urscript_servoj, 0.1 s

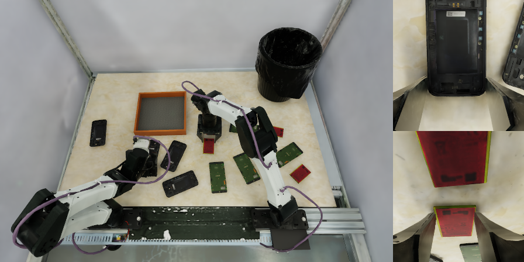R joints 35 132 104 -59 3 38, 342 -54 13, 3 -1 -100, -7 -100 0, 49. L joints -35 61 12 2 -20 -20, 222 211 20, 72 -8 -69, -11 -99 0, 70. Camera -154 -39 966, 49 4 -87, 1 -100 -4
servoj([0.6051, 2.3110, 1.8211, -1.0366, 0.0476, 0.6580]) # right
rq_move(111) # right
servoj([-0.6069, 1.0570, 0.2052, 0.0287, -0.3555, -0.3478]) # left
rq_move(47) # left

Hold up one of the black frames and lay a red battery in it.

servoj([0.6031, 2.2989, 1.8174, -1.0484, 0.0552, 0.6654]) # right
rq_move(147) # right
servoj([-0.6047, 1.0278, 0.2220, -0.0163, -0.3532, -0.3435]) # left
rq_move(84) # left
